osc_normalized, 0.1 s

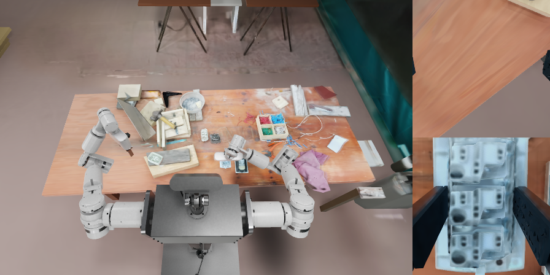R 426 -163 56, 34 1 -94, 1 -100 0, 46. L 408 426 227, -6 -2 -100, -66 -75 6, 94. Camera -165 -22 1336, 51 -1 -86, -1 -100 1

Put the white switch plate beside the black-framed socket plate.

[-0.021, -0.007, -0.008, -0.002, -0.001, -0.004, 1.00, 0.000, 0.000, 0.000, 0.000, 0.000, 0.000, -1.00]
